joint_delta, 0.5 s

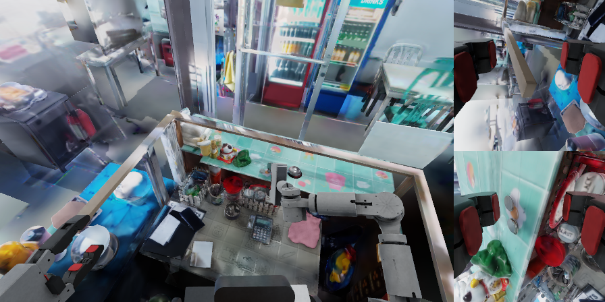R joints 19 84 149 86 64 -61 9, 677 -197 257, 68 -5 -73, -72 8 -69, 106. L joints 17 -94 -27 -114 -4 -78 -33, 257 494 515, 93 -16 -34, -35 -7 -93, 106. Camera -79 59 1241, 70 -2 -71, -2 -100 1

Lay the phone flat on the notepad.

R502502500502501499496499 L400714550506599489461500
